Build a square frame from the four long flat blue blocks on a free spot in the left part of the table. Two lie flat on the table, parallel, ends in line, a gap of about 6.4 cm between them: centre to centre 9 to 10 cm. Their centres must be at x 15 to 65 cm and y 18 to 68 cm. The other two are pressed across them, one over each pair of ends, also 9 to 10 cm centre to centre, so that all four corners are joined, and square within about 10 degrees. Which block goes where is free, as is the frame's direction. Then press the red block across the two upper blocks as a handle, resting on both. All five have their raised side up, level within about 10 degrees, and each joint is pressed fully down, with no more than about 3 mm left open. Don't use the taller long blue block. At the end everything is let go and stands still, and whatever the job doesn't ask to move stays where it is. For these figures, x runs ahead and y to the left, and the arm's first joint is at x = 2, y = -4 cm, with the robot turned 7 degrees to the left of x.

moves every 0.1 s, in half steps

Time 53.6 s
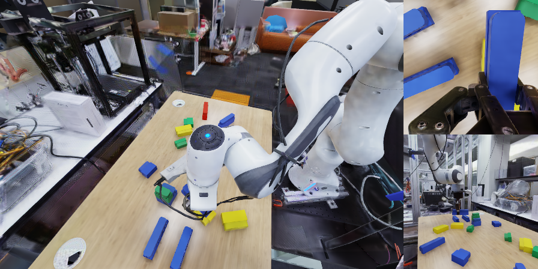C546 R500648305499600500569501573032e594522348

R439518425497476497490
R434518424500476497490
R429518416500472497490
R439518428499478499490
R437522424497478497490
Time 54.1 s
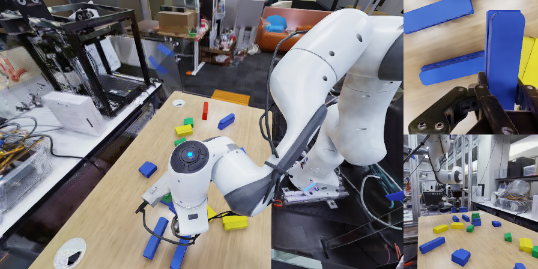C546 R493647294499600500557501582032e585526347

R434524424499476499490
R429522416500472497490
R440524430500478497490
R439530425500478497490
R436538423499476499490
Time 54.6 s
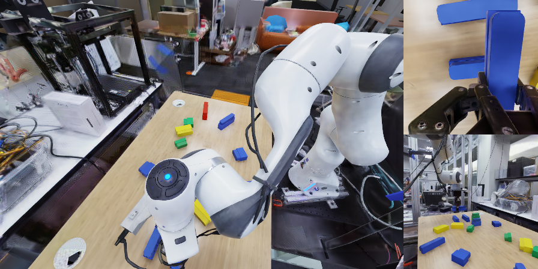C546 R485647281499600499543501590032e576534344

R433540420499474499490
R442540431500480497490
R452556449501486499490
R462566468501492499490
R469572480
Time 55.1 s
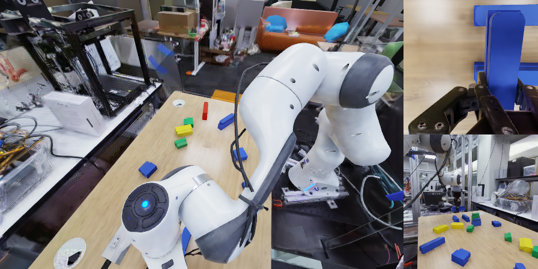C546 R479651271500600499533501594032e568542340

R474570486
R474562489
R477556489
R477550489503498503490
R477550489
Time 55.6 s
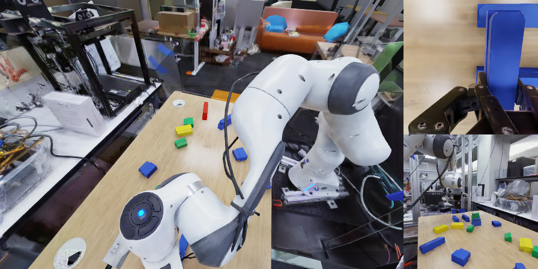C546 R478656271502600499532501595032e565546340

R477550489
R476550490
R477546492
R477540492
R477536492
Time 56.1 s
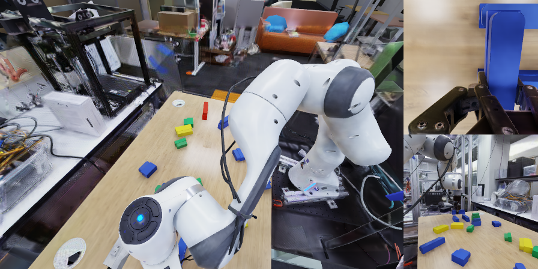C546 R478659270502600499532500595032e564548339

R479532493
R479532493
R479532493
R483530492
R489522492
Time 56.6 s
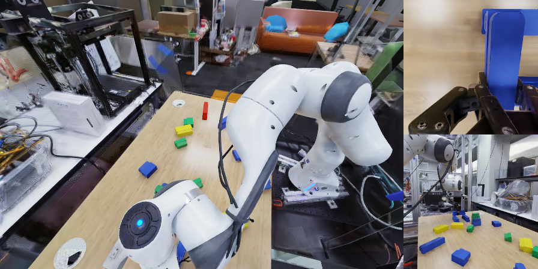C546 R476662270501600500531500595032e563550338

R493512496
R496500499
R499494501
R500492503
R503494503
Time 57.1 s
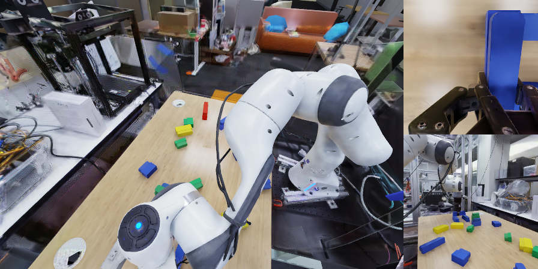C546 R475663269500600499531501595032e562552337

R506496503
R506498503
R506498503
R506498503
R506498503
R506498503
R506498503
R506498503
R506498503
R506498503
R506498503
R504498501
R503498503
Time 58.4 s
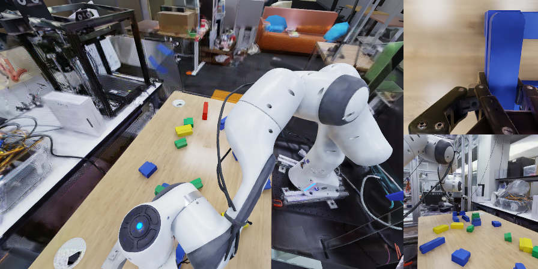C546 R475663269500600500531500595032e562551337

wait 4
R501500501
hold
R501502499
R499504496
R499506496
R499508496
R499512496
R497514494
R497518494
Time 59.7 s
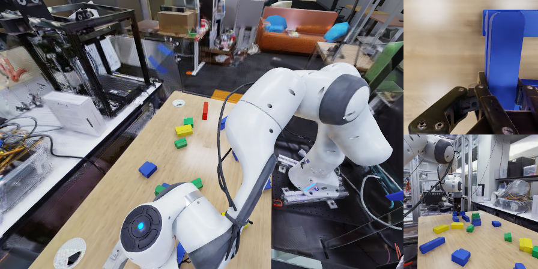C546 R476664269500600500532500595032e563551337

R494524494
R494528494
R493532493
R493532493
R493538493
R493544493
R493546493
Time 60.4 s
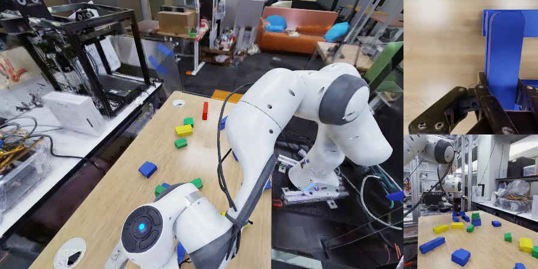C546 R476664270500600500532499595032e562551337

R493544493
R494542494
R491534492
R487524490
R487520490
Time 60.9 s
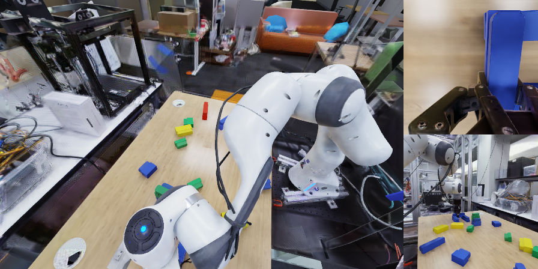C546 R477668270501600501531499595032e562552337

R487518490
R489514492
R490514493
R491514494
R493514496
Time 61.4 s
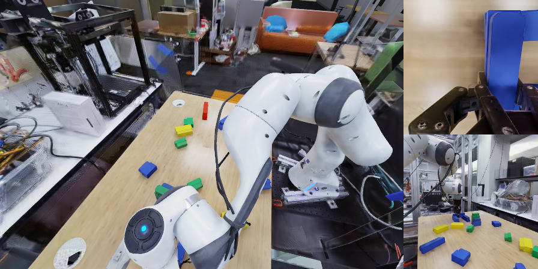C546 R476668269500600500532500595032e561553337

R494514494
R496514496
R496514496
R497514497499500499527
R497514497499500499527
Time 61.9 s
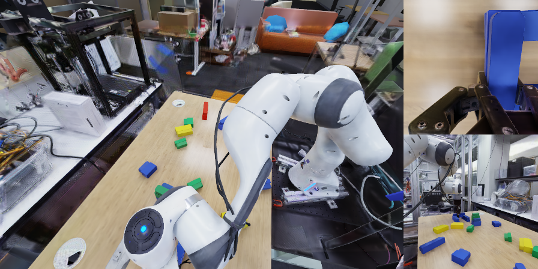C546 R476668269500600500532500595036e561553337

R497514497499500499527
R497508497500500500519
R496494496500500500510
R496484496
R499482499
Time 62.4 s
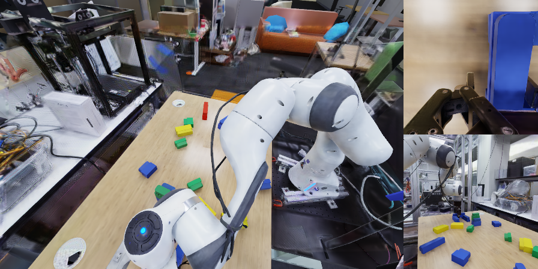C546 R475671268500600499532501595059e560555336

R503486503
R507492507
R509494508
R509494508
R510494507
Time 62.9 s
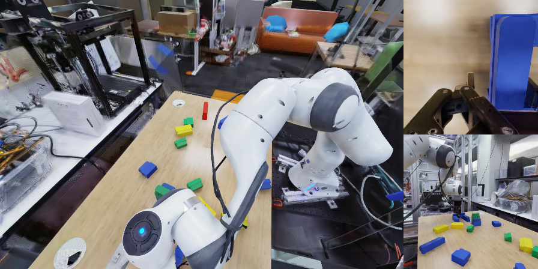C546 R474671268500600499532501595058e560555336

R509494506
R507448504
R507402504
R524386513497516503500
R540388522494530503500
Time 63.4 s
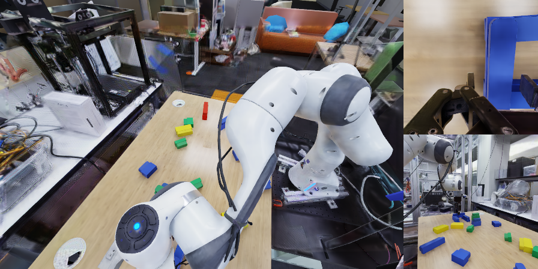C546 R474659269499600500535501594058e564549337

R560428536494542506500
R574468548494550506500
R578496549493554507500
R577506548492556509500
R574506548493556510500
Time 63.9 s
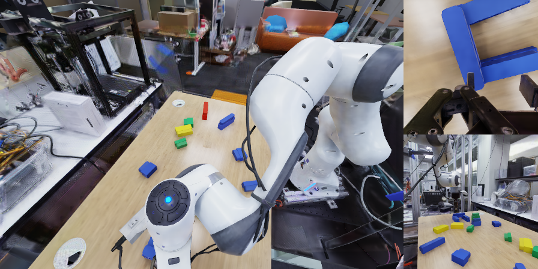C546 R485652276496600499561503579058e574536341

R570502549494556511500
R570498549496556513500
R568496548494558514500
R567494546496558516500
R567494546496556516500
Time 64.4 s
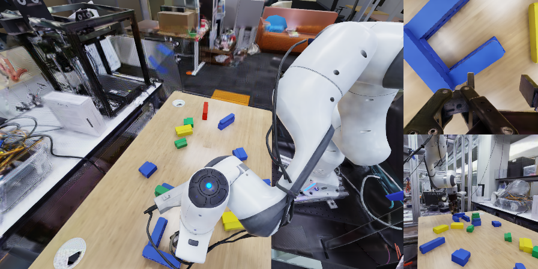C546 R496653285491600502584507553058e585527342

R567492543497556514500
R564492541497554514500
R562492539499554516500
R561492538500554517500
R560492539500554517500
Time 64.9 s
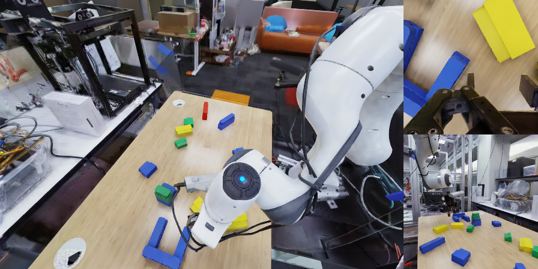C546 R506653293488599507597510524058e595521342

R560492539502552516500
R560492539502552516500
R558492538502552516500
R558494538503552514500
R558494538503552514500
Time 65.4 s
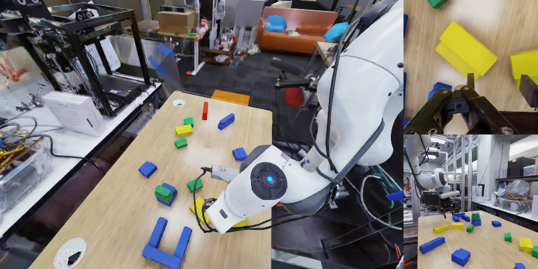C546 R519653301486598515598516487058e606517342

R560494539506552514500
R560492542507552513500
R560490542509552511500
R560490542509550508500
R560490542509550508500
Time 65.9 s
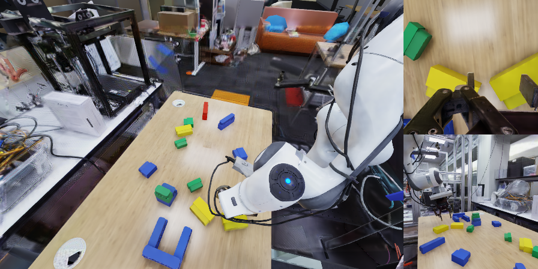C546 R528653309488596524588521458058e614515342

R560492539509550508500
R562492536510552507500
R565492533509552506500
R565492531507552504500
R565492531507552504500
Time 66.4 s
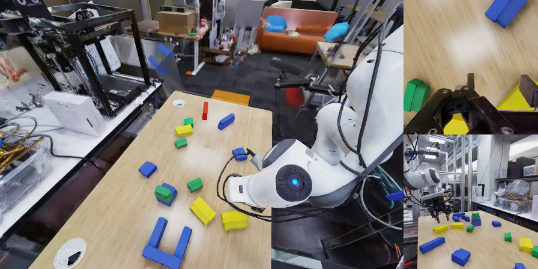C546 R540653319496594533567527431058e621514343

R564492532507552504500
R564492532509552503500
R562494534509552503500
R562494534509552503500
R558494532509550503500
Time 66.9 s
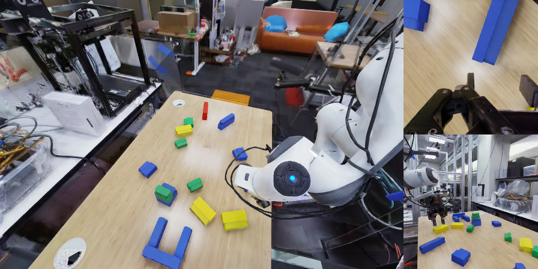C546 R552652326509592538541532414058e626514344

R553494529507544501500
R540494525506536503500
R528504520504528501500
R520510514503522503500
R516516510501516501500
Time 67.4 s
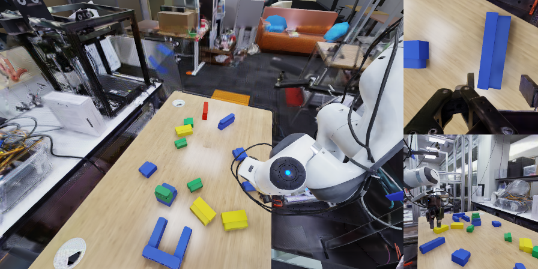C546 R559653331517591539522535409058e629514344

R511516506501514501500
R510518501500512500500
R507518499500510500500
R506520497499510501500
R504520496499510501500
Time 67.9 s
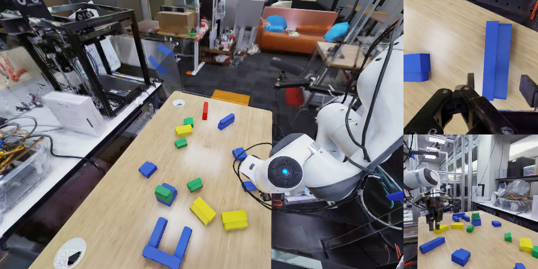C546 R562655333520590539517537408058e629514344

R500518492497506500500
R496516490
R493514487
R491512486
R491512486
R491512486
R491512486
